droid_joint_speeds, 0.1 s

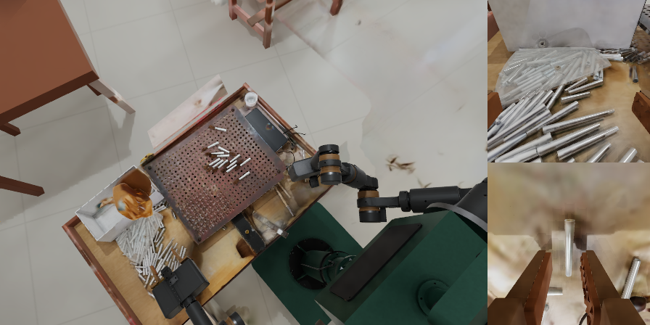R joints 132 -126 56 88 1 -140 73, 346 -110 27, 0 1 -100, 41 91 1, 16. L joints -67 -87 119 -152 33 64 -16, 436 428 76, 93 1 -36, 0 -100 -3, 72. Camera 316 202 1016, 20 -17 -96, -65 -76 0

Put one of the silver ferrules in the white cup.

[-0.07, 0.04, -0.04, -0.04, 0.00, 0.11, -0.01, 0.80, 0.00, 0.00, 0.00, 0.00, 0.00, 0.00, 0.00, 0.00]
